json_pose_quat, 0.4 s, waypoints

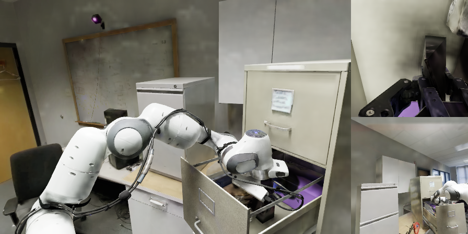R 590 -464 214, 23 -12 -96, 47 88 0, 24. Camera -168 -547 789, 80 54 -26, 54 -84 -5
{"arm": {"position": [0.590, -0.464, 0.214], "rotation": [0.129, 0.239, 0.962, -0.032], "gripper": 0.024}}

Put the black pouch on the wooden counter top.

{"arm": {"position": [0.571, -0.458, 0.328], "rotation": [0.145, 0.224, 0.962, -0.054], "gripper": 0.000}}
